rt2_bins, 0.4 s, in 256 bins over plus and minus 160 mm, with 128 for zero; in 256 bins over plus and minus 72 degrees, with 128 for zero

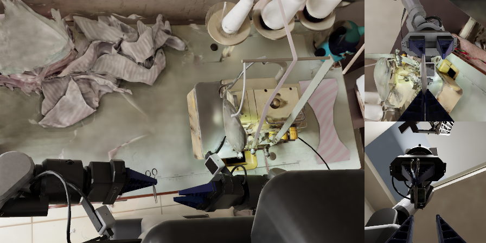R 115 43 225, 8 97 25, -48 25 -84, 28. L 146 106 242, -8 -97 -24, -50 25 -83, 3. Camera 142 196 1012, 18 -20 -96, -3 -98 20

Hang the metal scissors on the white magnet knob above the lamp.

0 128 128 128 128 128 128 185 136 121 132 127 137 132 255
